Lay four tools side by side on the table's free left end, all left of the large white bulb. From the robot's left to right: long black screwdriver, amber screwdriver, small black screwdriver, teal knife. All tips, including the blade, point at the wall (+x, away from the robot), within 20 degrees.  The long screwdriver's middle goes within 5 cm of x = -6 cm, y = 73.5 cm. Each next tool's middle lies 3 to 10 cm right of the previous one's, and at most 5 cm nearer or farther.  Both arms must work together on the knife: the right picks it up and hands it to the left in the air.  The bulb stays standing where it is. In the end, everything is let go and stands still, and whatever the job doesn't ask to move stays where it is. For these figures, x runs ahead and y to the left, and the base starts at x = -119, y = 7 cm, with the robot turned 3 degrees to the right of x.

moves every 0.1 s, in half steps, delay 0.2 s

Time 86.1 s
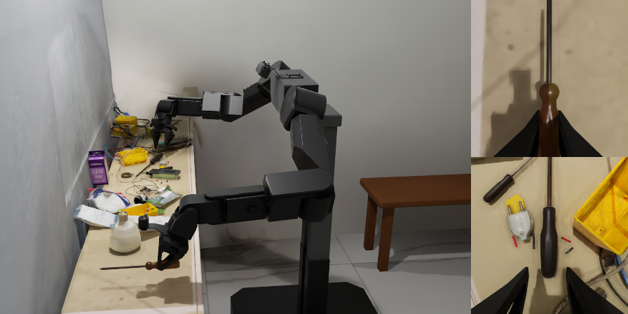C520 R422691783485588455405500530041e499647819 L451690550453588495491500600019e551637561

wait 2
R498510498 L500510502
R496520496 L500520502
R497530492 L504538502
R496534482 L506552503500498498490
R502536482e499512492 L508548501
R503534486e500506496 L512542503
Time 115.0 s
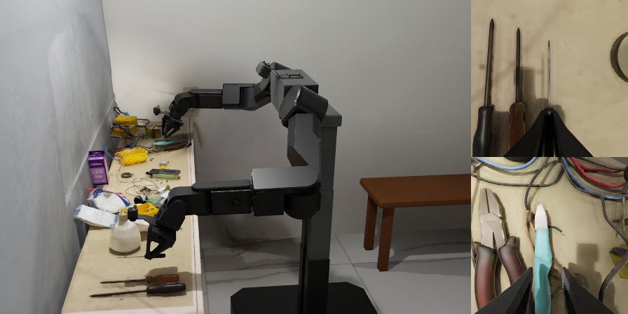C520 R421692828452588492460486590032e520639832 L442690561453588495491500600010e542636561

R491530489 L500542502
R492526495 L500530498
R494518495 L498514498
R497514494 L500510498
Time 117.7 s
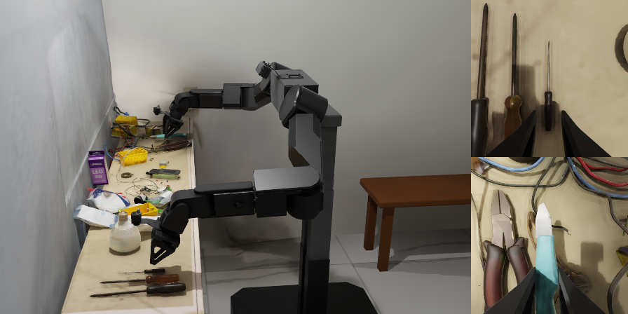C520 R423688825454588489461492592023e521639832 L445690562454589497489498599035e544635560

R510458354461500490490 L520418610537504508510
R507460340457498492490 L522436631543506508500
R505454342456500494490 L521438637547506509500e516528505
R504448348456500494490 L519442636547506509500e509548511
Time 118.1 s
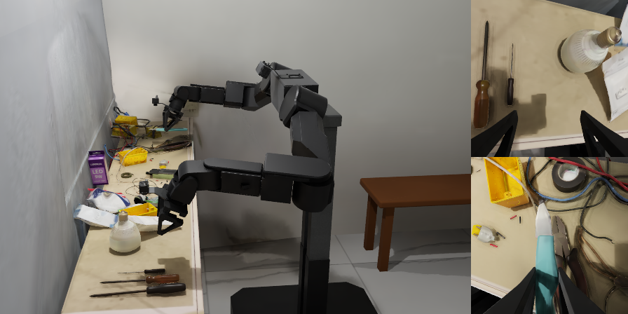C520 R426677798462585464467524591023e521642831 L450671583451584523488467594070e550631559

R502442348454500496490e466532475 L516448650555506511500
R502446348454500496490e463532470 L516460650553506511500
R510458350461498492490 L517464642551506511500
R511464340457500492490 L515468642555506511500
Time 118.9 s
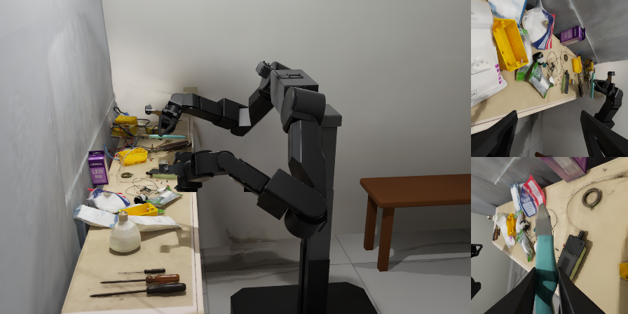C520 R428666742468554423482577561023e508664813 L455659633445544571493413549070e549660572

R512476348453500490490 L514490628560502508500
R514480349453500488490 L501492613544504506500
R516486351453502486490 L488496603530504503500e473566616
R517492365457502486490e515566359 L480494566512502501500e464540581
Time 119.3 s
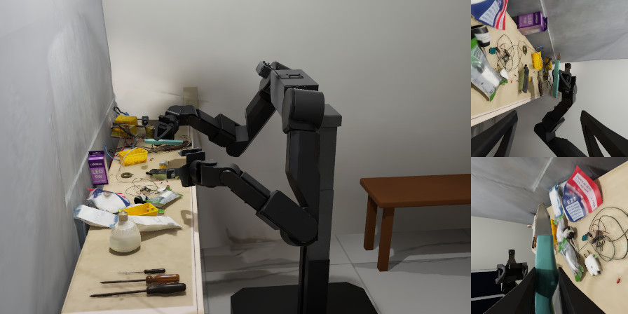C520 R428660707468524408490595528023e503682788 L456659661443506582499400506070e548688598

R513498381463500486490e523552368 L478484546510504501500
R501504424475502490490 L481490512
R496508459487504491490 L490494503
R493510491497504494490 L494496501
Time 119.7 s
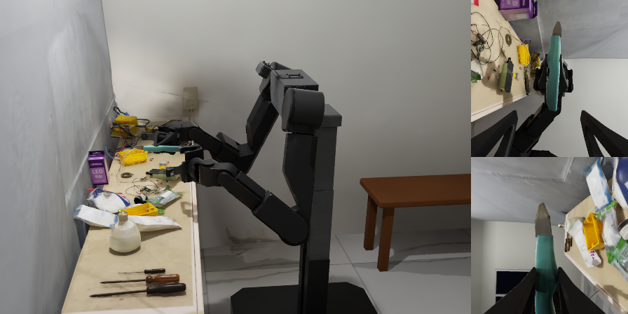C520 R432657683469502405496600503023e504692766 L454659671444500583499400500070e545695611

R498510500 L496494502
R496508504 L496494502
R496508504 L496494502
R496508504 L496494502
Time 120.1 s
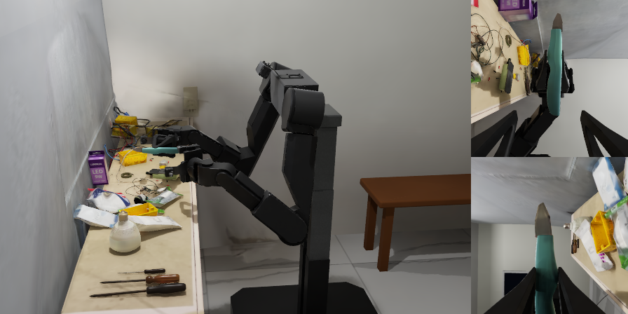C520 R432657680468499405498600499023e505694760 L454659671444501583499400500070e544695610

R496508504 L496496500
R498506504
R498504504
hold
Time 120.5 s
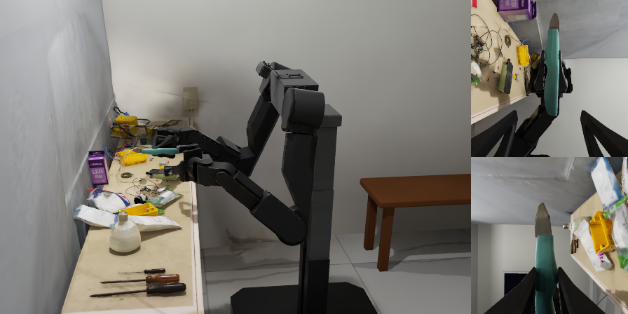C520 R432658680468500405499600500023e505694760 L453658671444500583500400500070e543695610

R498498504
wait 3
L495498512
L488496523
L480494542
L473494554500498500500
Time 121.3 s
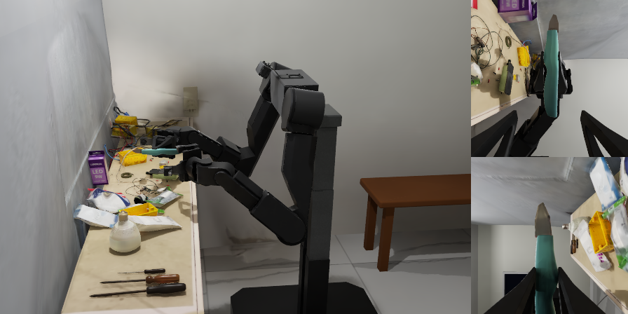C520 R431658680468500405500600500023e505694760 L452658672444501583500400501070e542695611

L477496548
L484494539
L486500519
L491500513
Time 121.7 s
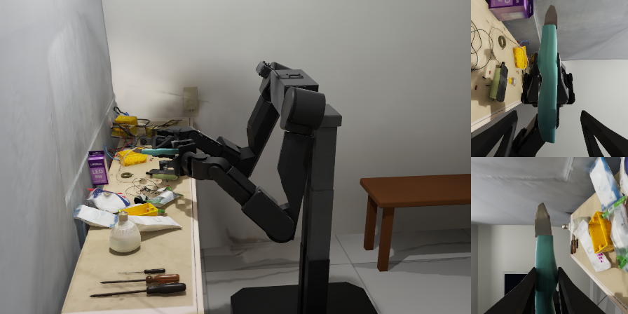C520 R431658680468500405500600500023e505694760 L447657681443501582500400501070e535696617

L495500506500500498476
L498498504500500498476
L500496502502500500488
L502496502
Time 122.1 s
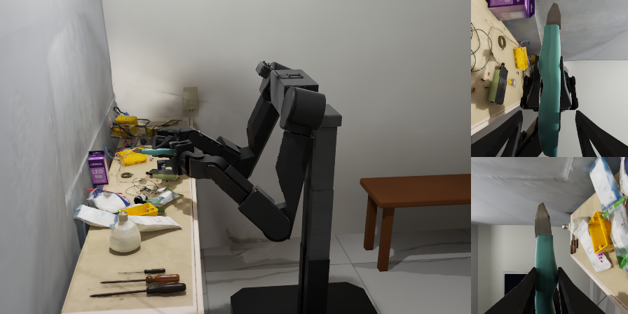C520 R431658680468500405500600500023e505694760 L446658683443502582499400501052e533696618

hold
hold
L502500500500500500460
L500500500500500500460
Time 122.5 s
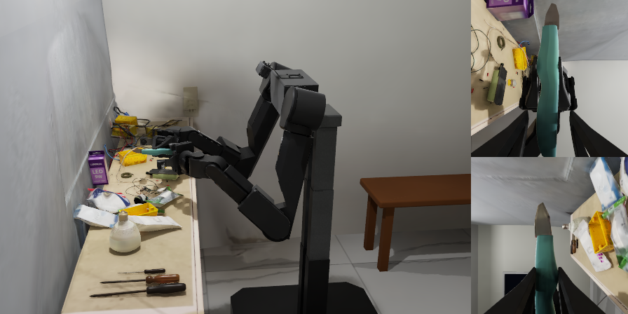C520 R431658680468500405500600500023e505694760 L446657684443501582499400501045e533696618

L500500500500500500470
L502496500500500500480
L502496500500500500480
L500496500500500502480
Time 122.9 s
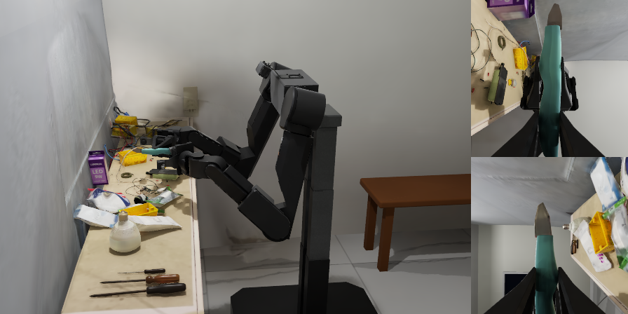C520 R431658680468499405499600499023e505694760 L445658684443501582499400501021e533696618

hold
hold
R500500500500500500524
R500500500500500500523
R500500498500500500520
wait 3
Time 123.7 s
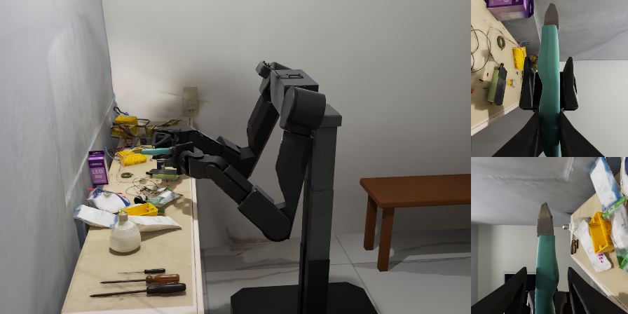C520 R431658680468499405499600499045e505694760 L445658684443501582499400501021e533696618

hold
R506500517 L504498484494500499490
R511500531 L505498470488500499490
R521502576508504503500 L509494431472500499490
R532498611516504504500 L508486396460498500490
R531492644535510509500 L509478364447498505490
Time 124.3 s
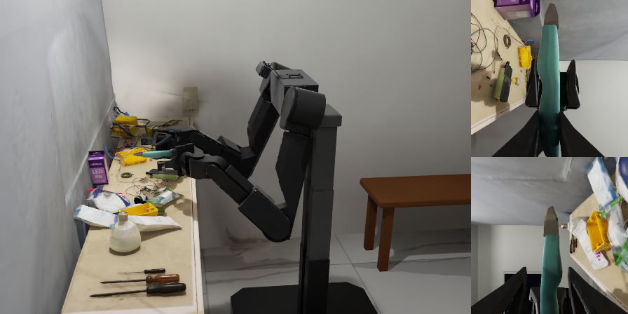C520 R432659684468501405500600501045e506693765 L447660681445508583496400506021e533693614

R526488653553516515500 L516480357443500503490
R525482643554514519500 L510486348440498500490e517386365
R524480625549510517500e517436614 L508490350438498500490e525380382
R518486584533508511500e515456572 L506494356442498498490
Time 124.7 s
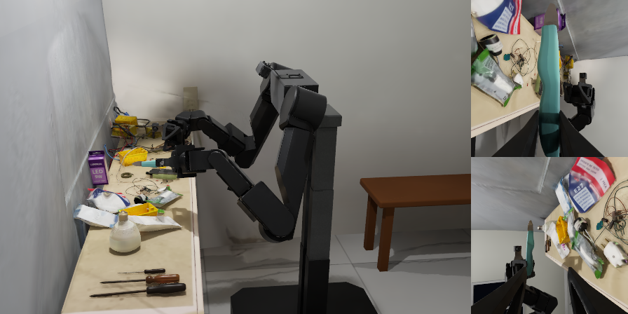C520 R437661716459530414498594534045e511686790 L450659652447542573494412547021e533674586

R513486549519504508500 L504504352438496496490
R512496519510500503500 L500516351438496494490
R507498507 L500516353440498492490
R506498499 L498522351443494491490
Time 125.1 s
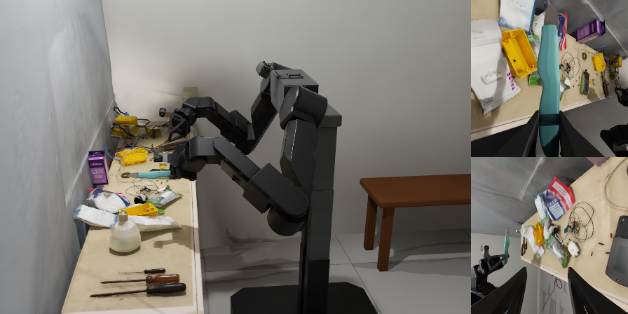C520 R439660728454542421495587549045e513678803 L451659628447566553495435576021e539653569

R506498497 L496522351442494493490
R506498497 L497528359444496493490
R504498498 L497534363446494493490
L495558385460494494490
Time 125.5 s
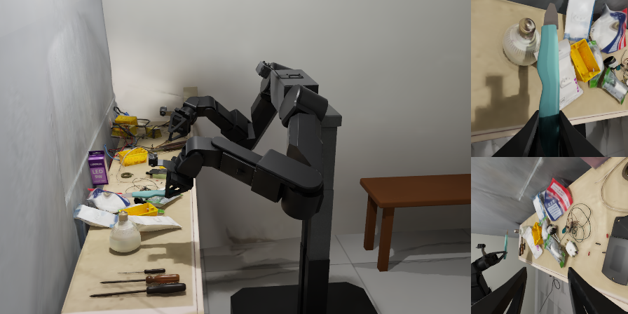C520 R440659729454542422495587550045e513677804 L451664600450584521494473596021e545635560

L495578407474494494490
L497610429485494493490
L497632447495494493490
L497620468501496494490
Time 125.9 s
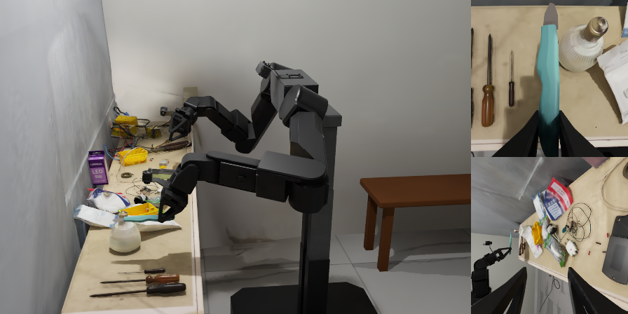C520 R440659729454542422495586550045e514678804 L448678579450586496493500600021e546632560

L498600478503496494490e491552515
L500560480e495536512
L499540486
L499518490
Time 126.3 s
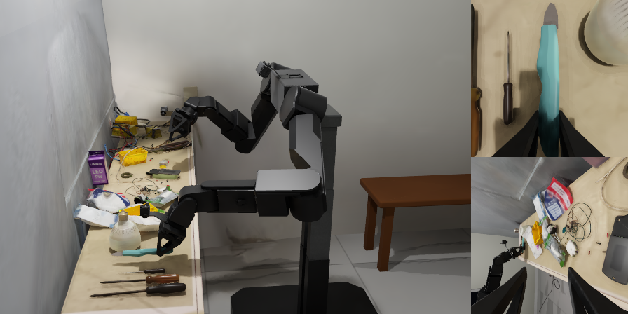C520 R440659729454542422494586550045e514678804 L447698575453588496492500600021e545638561

L501514492
L502510496
L502508496
L502504496
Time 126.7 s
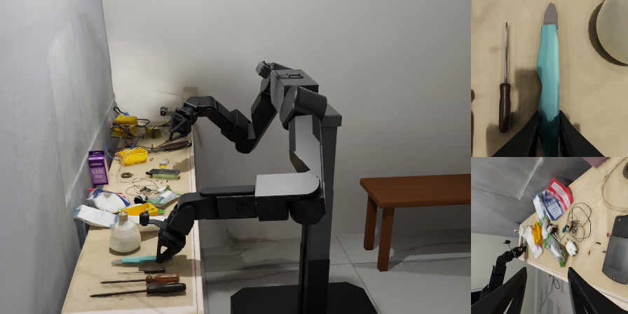C520 R440659729454542422494586550045e514678804 L447700574452588496491500600021e544640562

L502506496
L502504496
L502504496
L502504498
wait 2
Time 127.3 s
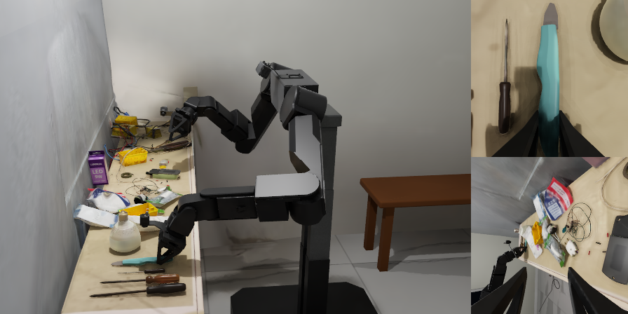C520 R440659729454542422494586550045e514678804 L447701574452588495491500600021e545641562

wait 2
L500498500500500500517
L500498500500500500517
L500498500500500500515
hold
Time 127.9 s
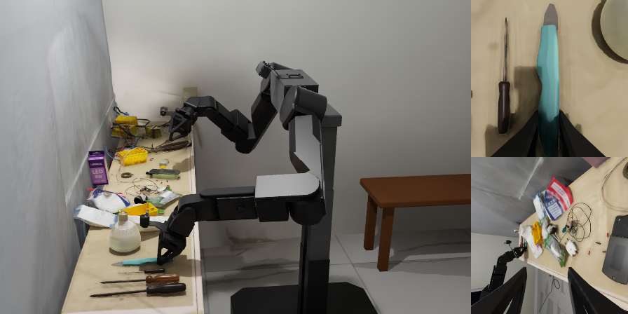C520 R440659729454542422494586550045e514678804 L447701574453588495491500600028e545641562

hold
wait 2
L504486500
L506474501
L518438502
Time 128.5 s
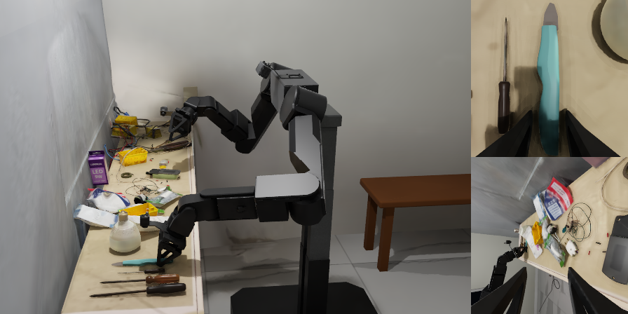C520 R440659729454542422494586550045e514678804 L447701574453588495491500600036e545640562

L528406503
L543376492495504512500
L557368493494504518500
L567386494493504513500
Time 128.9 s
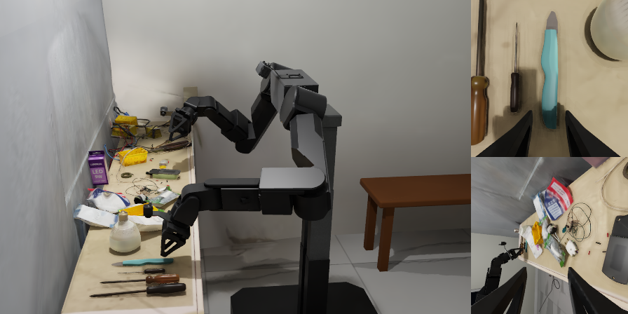C520 R440659729454542422495586550045e514678804 L451690574452588496489498599036e549632560

L558396499493506513500
L542432504493506509500
L532454499488506501500
L517484512
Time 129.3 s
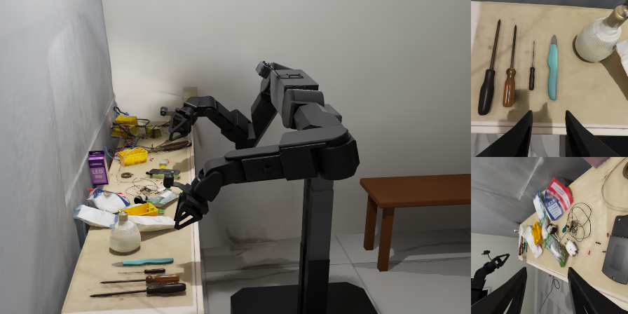C520 R440659729454542422494586550045e514678804 L461669571441581495489498599036e559604558

L511496511e495472506
L501490508e496480504
L504490504
L501490506
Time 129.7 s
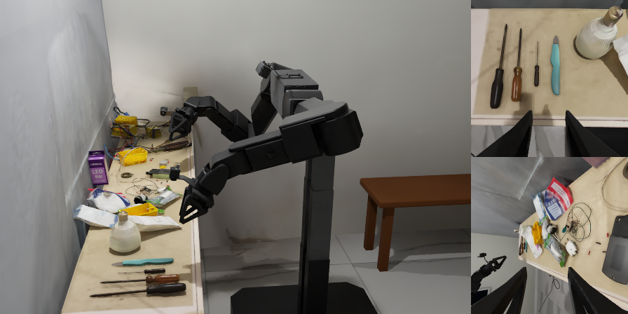C520 R440659729454542422494586550045e514678804 L464667571441580494490500599036e559591560

L503490506
L502492504
L502494502
hold
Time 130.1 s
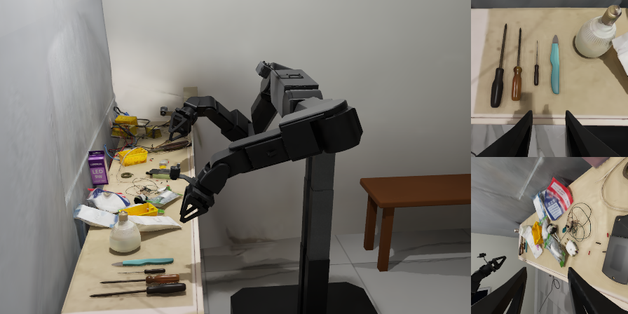C520 R440659729454542422494586550045e514678804 L464666572441581494491501600036e558590560

hold
hold
hold
hold
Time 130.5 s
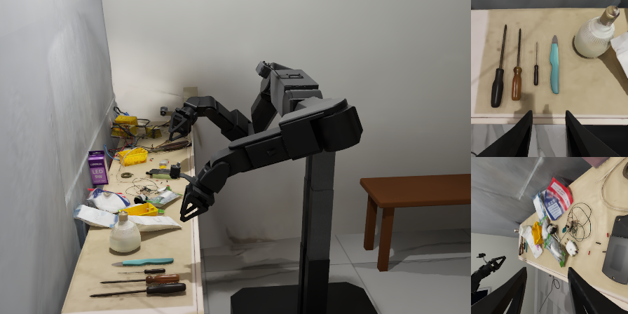C520 R440659729454542422494586550045e514678804 L464666572441581494491501600036e558589560

hold
hold
hold
hold
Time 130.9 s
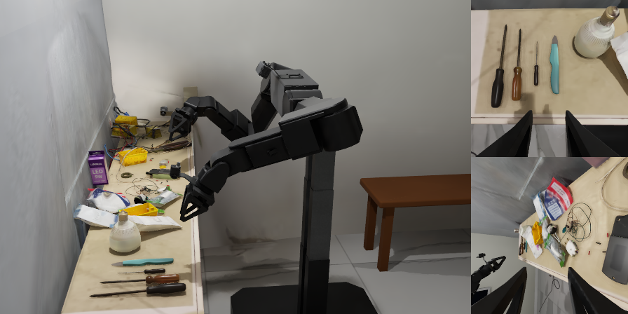C520 R440659729454542422494586550045e514678804 L464666572441580494491501600036e558589560

hold
hold
hold
hold
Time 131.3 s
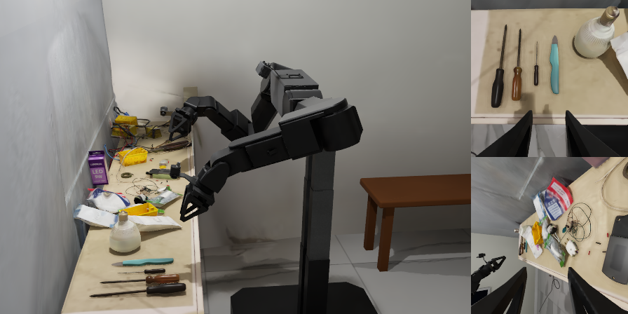C520 R440659729454542422494586550045e514678804 L464666572441580494491501600036e558589560

hold
hold
hold
hold
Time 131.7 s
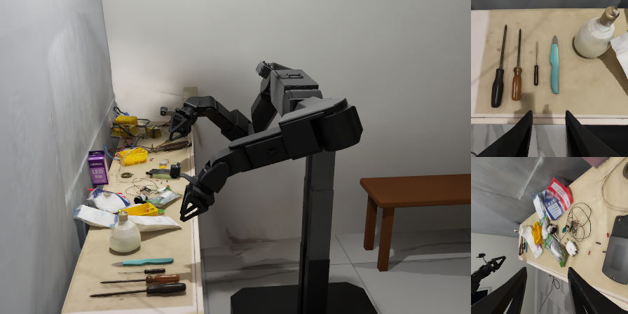C520 R440659729454542422494586550045e514678804 L464666572441580494491501600036e558589560

done
